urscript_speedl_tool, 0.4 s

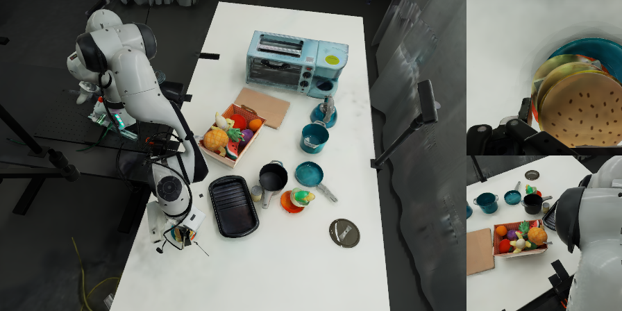R -165 1082 371, 0 100 0, -26 0 97, 88. Camera 1112, 1 84 54, 100 -1 0

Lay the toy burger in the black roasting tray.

speedl(in_tool([0.000, -0.001, 0.000, -0.02, -0.01, 0.00]), a=5)
rq_move(124)
